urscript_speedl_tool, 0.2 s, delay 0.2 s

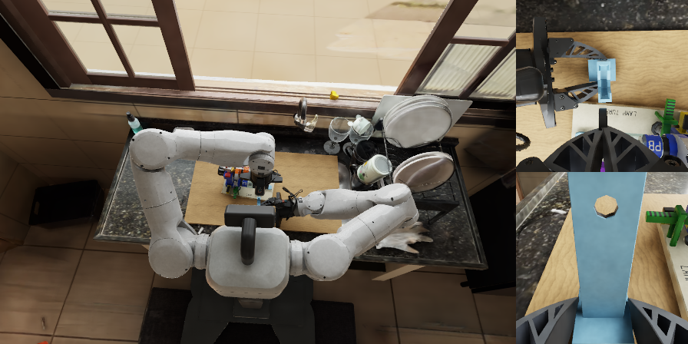R 24 1175 431, -90 43 5, 5 1 100, 36. L 20 1005 462, -1 100 -1, -100 0 8, 5. Camera 1209, 1 88 47, 100 -1 0

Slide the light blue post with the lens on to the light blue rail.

speedl(in_tool([-0.008, 0.039, -0.038, -0.04, 0.00, 0.01]), a=5) # right
rq_move(255) # right
speedl(in_tool([-0.041, -0.007, -0.003, 0.01, 0.01, 0.05]), a=5) # left
rq_move(255) # left
